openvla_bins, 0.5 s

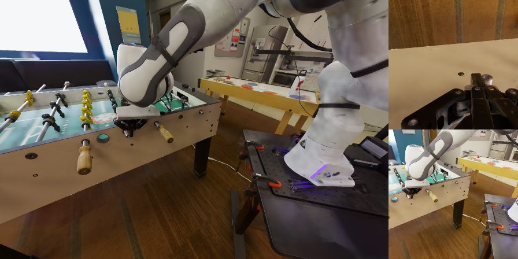R -283 20 550, -30 78 55, -81 10 -58, 0. Camera 415, 5 -84 -55

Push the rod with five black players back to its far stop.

121 123 136 128 127 128 1
